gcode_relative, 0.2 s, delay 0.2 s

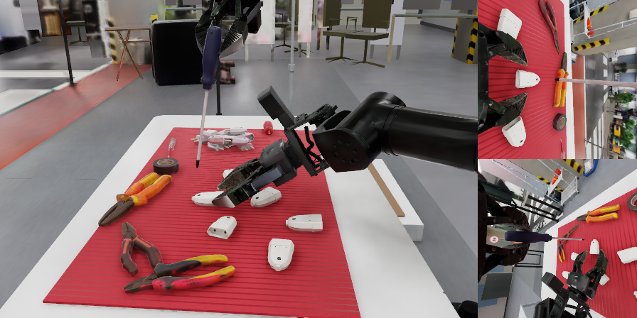R 575 7 295, 27 73 -62, -96 23 -14, 25. L 572 22 21, 84 -5 -54, -6 -100 0, 64. Camera 483 787 395, 6 -93 -36, -100 -6 0

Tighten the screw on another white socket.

T1 G91 G1 X0.0 Y0.0 Z0.4 A-0.4 B-0.2 C3.1 S0.0
T2 G91 G1 X0.2 Y0.6 Z0.1 A0.0 B0.0 C0.1 S26.6
